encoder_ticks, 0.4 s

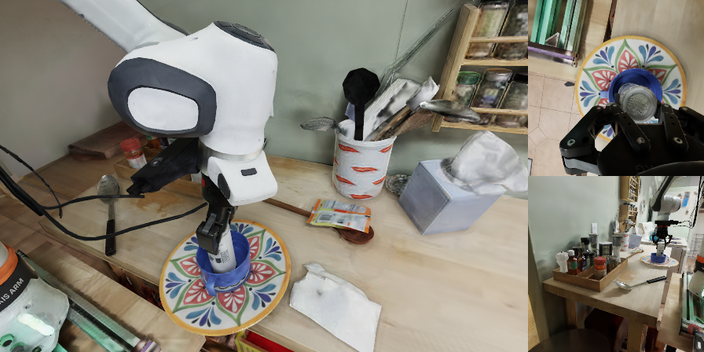R joints -9 -3 -42 -145 5 128 21, 252 -290 105, -9 26 -96, 97 22 -4, 49. Camera 22 -546 469, 69 43 -58, 48 -87 -8
1941,2017,1567,397,2105,3509,2287,49

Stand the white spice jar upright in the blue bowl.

1945,2034,1566,387,2146,3547,2247,76
